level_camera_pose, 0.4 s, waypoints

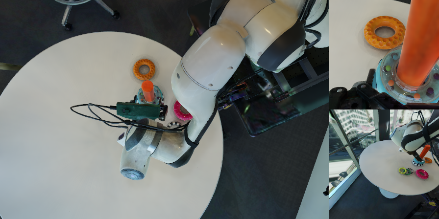R -60 997 248, 9 59 80, 100 -3 -9, 88. Camera 1066, 0 98 20, 100 0 0
R485749312509559580600497491088

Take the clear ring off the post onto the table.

R486751316508562578600500491088
